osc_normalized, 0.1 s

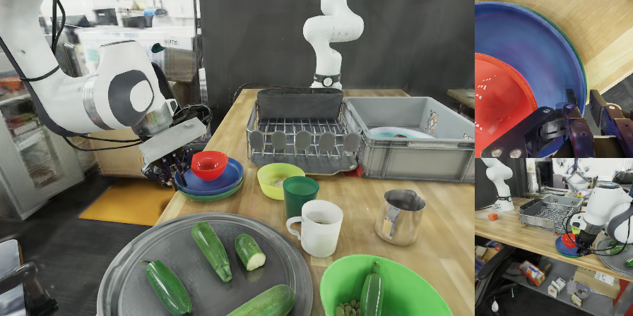R 529 202 37, 20 -1 -98, -98 6 -20, 20. Camera 291 -353 408, 54 70 -46, 77 -63 -5

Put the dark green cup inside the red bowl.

[0.003, 0.004, -0.003, 0.003, -0.002, -0.003, 0.18]
